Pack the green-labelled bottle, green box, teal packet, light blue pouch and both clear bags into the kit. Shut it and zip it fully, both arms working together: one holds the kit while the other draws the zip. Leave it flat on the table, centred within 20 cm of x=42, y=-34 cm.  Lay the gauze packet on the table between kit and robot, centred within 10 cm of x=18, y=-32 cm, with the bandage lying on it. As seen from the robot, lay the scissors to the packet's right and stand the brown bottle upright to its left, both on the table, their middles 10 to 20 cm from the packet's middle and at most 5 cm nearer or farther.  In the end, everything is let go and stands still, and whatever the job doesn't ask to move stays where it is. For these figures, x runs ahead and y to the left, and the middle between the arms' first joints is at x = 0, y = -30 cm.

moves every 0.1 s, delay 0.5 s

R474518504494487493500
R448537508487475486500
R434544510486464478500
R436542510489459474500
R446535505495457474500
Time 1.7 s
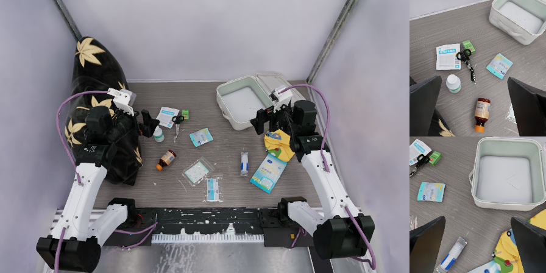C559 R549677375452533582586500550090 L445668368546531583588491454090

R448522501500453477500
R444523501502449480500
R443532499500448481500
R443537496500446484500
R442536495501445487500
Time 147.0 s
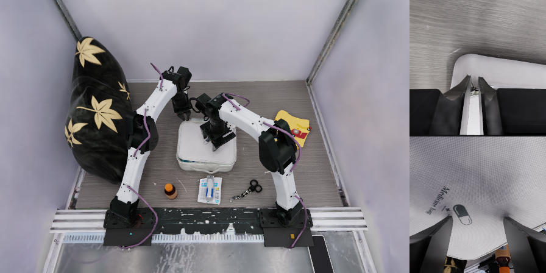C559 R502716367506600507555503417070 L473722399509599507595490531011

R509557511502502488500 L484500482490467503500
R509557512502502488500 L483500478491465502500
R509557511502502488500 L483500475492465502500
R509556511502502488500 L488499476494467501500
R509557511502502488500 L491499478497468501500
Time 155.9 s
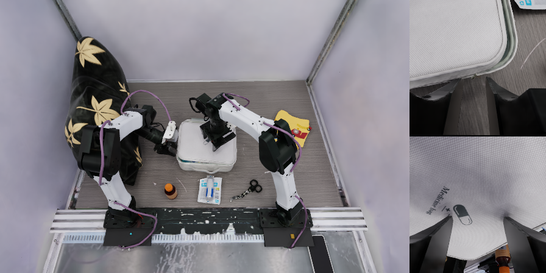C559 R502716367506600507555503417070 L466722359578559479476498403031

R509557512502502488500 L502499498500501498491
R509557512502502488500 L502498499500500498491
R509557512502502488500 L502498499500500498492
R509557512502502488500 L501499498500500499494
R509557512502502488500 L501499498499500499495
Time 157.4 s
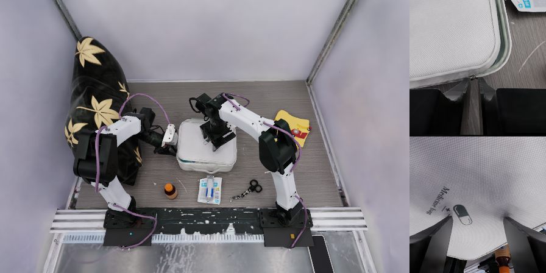C559 R502716367506600507555503417070 L466721354580559485480502402011

R512557516505502486500 L504498503496466503500
R513557517505502486500 L504498505496465502500
R513556517505502486500 L504498510498464502500
R513556517505502486500 L502498513499462502500
R513556517505502486500 L501498513499461501500
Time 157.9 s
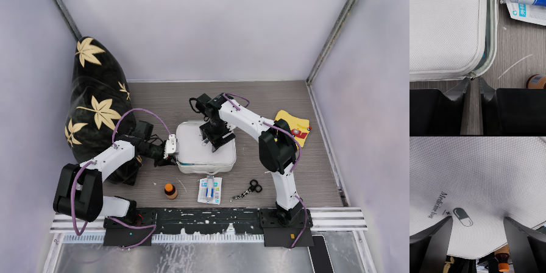C559 R501716365503600504555502417070 L466721345576565507506503400011

R513556517505502486500 L502498513499461500500
R513556517505502486500 L503498512499461499500
R513556517505502486500 L504498512499460499500
R513556517505502486500 L505498513500460498500
R513556517505502486500 L504498515502459498500
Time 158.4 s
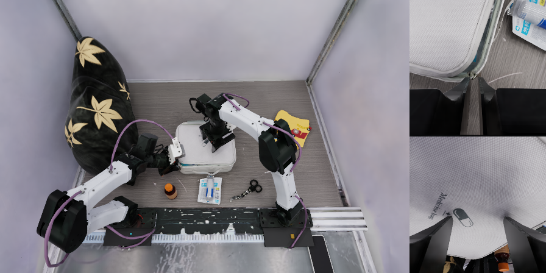C559 R501716365503600504555502417070 L469721341569567527536501407011

R513556517505502486500 L503498516503458497500
R513556517505502486500 L503498515503457496500
R513556517505502485500 L504498516504457496500
R513556517505502485500 L505497516505457496500
R513556517505502486500 L511495517508461496500
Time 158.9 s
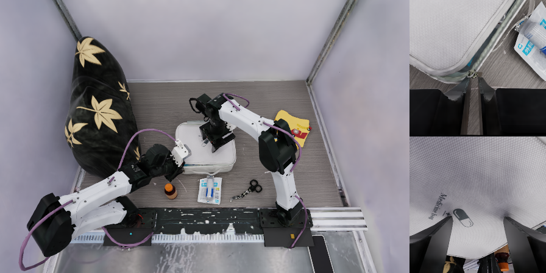C559 R501716365503600504555501417070 L473721338555568548565501424011

R513556517505502486500 L516494518510465495500
R513556517505502486500 L518495517510471495500
R513556517505502486500 L519496515509477496500
R513556517505502485500 L520496514508483497500
R513556517505502486500 L523497513506487498500
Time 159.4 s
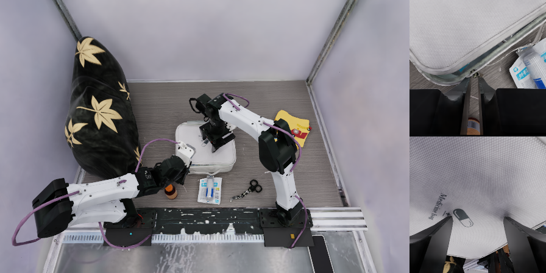C559 R501716365503600504555501417070 L479721337538566565586501449011

R513556517505502486500 L525496512505490498500
R513556517505502486500 L527496511505492498500
R513556517505502486500 L528497511505492498500
R513556518505502486500 L529496511505493498500
R513556517505502486500 L523496511505493498500
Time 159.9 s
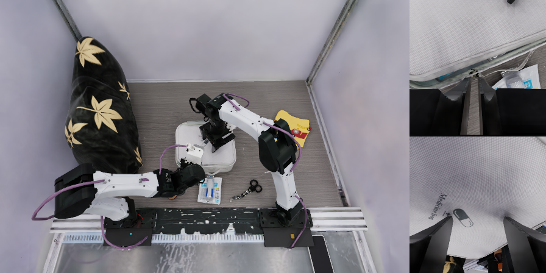C559 R501716365503600504555501417070 L489722338527562574594501465011

R513556517505502485500 L515496510505494497500
R513556517505502486500 L509496510505494497500
R513556517505502486500 L506496510505494497500
R513556517505502486500 L506496510505494497500
R513556517505502486500 L506496510505494497500
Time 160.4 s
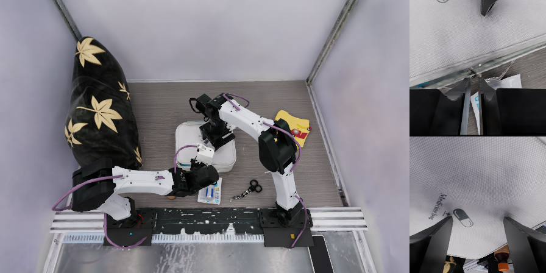C559 R501716365503600504555501417070 L497722338525562575594503467011

R513556517505502485500 L505496510505495497500
R513556517505502486500 L504496510504495498500
R513556517505502486500 L504496509504495498500
R513556517505502486500 L504496510504495498500
R513556517505502485500 L503496509504495498523
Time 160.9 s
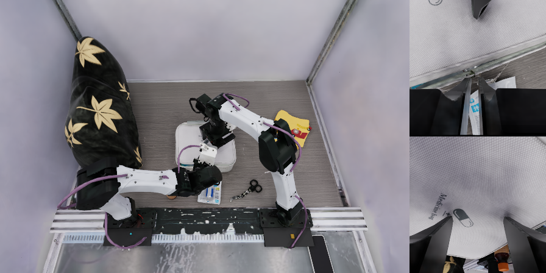C559 R501716365503600504555501417070 L498722339524562575595502468011

R513556517505502485500 L501496509504496498523
R513556517505502485500 L501495509504496498519
R513556517505502485500 L501490510505496497500
R513556517505502485500 L501490510505496497500
R513556517505502486500 L501490510505496497500
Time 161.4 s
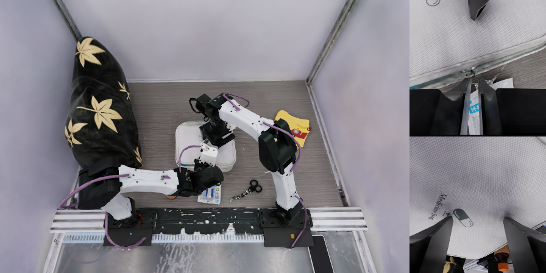C559 R501716365503600504555501417070 L499722339524562575595502468015

R513556517505502485500 L500490510505496498500
R506528509503501493500 L499482501505496498500
R499501500500500500500 L497475493504496498500
R504487497500498499500 L478468501498491499500
R509475495501496498500 L458466510490488501500
R525475488503489496466 L438471517482486503500
R542480479505482494466 L427481518476486506500
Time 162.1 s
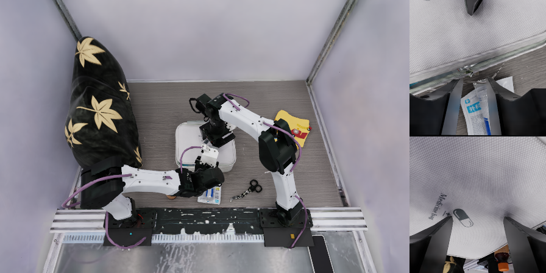C559 R501716365503600504555502417070 L499723338524562575595502468033

R556485471506476492476 L429492509471489508500
R561490471507473490500 L435498502469492508500
R560494477509472490500 L453502496469493505500
R559498480509471489500 L468505492470492502500
R555501481510472489500 L489508489472491500536
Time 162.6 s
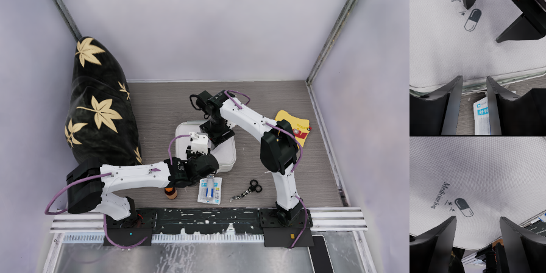C559 R502710362501600504561503421038 L487708348512562577599495489033

R551500483512472489500 L501514488473488498536
R538503485515475488500 L510517487474485496526
R528505488517478487500 L513516487476482494500
R512508492520482486500 L518513488477479493500
R501510494522485486500 L521513488478477493500
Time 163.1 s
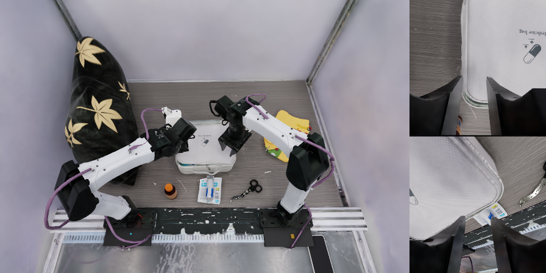C559 R523705349503600509581503442036 L469702358496578562599496511044

R489512498525490486500 L523513488478476493500
R481512502529494487500 L522514486478475493500
R474512506532498488500 L521513485478475493500
R470512509534501489500 L520511484478474493500
R468513511535504490500 L520510484478474493500
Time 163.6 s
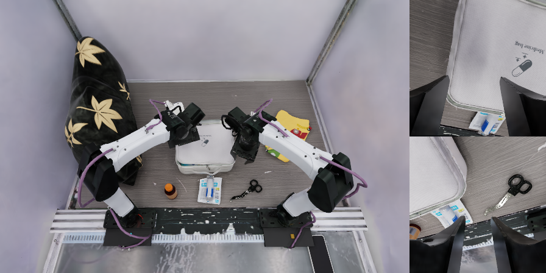C559 R530704339506597525594503467036 L477704363489588546594493534069

R467514512536505490500 L520510484478474494500
R466511512537504491500 L518512482477475494500
R464505513538503493500 L517514481477476495500
R456504514535503496500 L508526477479482497500
R450506515531502498500 L502536475482488499500
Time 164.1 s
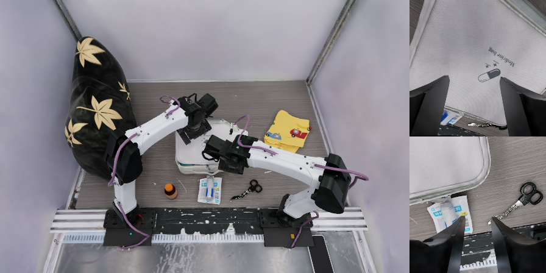C559 R516710333511584553598498481036 L490707369488594531577489563069

R467502515524502499500 L497543472485493500500
R486497514518502499500 L496548474487496500500
R501490513514501499500 L498550477488498499500
R502488512513501499500 L498564477487499501500
R502489511512500498500 L498564477485499502500
